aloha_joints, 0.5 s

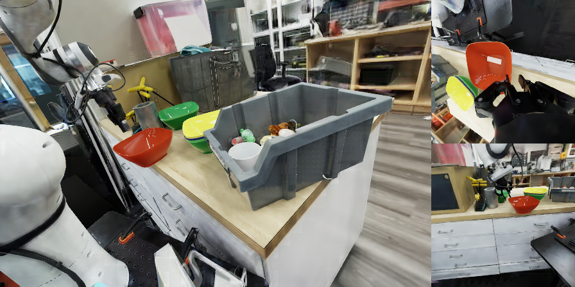R joints 16 18 29 -110 -22 106 65, 421 319 119, -8 -38 -92, 18 90 -39, 32. Camera -20 -419 357, 72 52 -46, 47 -85 -22
[0.288, 0.320, 0.500, -1.919, -0.392, 1.849, 1.134, 0.37]

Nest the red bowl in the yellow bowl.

[0.282, 0.324, 0.473, -2.012, -0.414, 1.950, 1.146, 0.37]
